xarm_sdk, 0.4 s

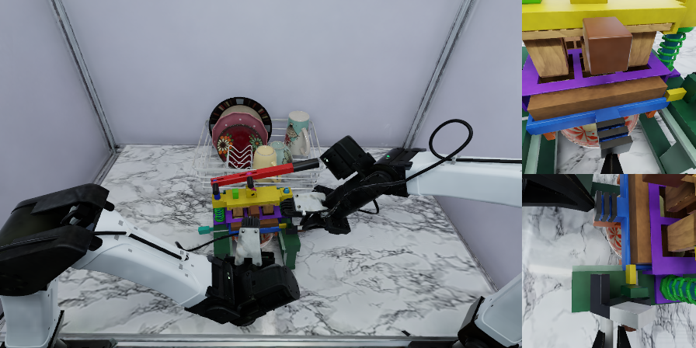R 237 -105 142, 14 53 -84, 97 11 24, 8. L 205 15 100, 93 -12 -35, -11 -99 6, 0. Camera -186 11 652, 77 -1 -64, 0 -100 2
right.set_servo_cartesian([237.2, -104.7, 142.1, 164.3, -29.4, 104.5])
right.set_gripper_position(74)
left.set_servo_cartesian([204.6, 15.0, 100.3, 170.7, -69.1, 2.6])
left.set_gripper_position(0)

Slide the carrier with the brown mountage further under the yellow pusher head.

right.set_gripper_position(0)
left.set_servo_cartesian([221.9, 14.6, 112.5, 164.7, -69.2, 8.4])
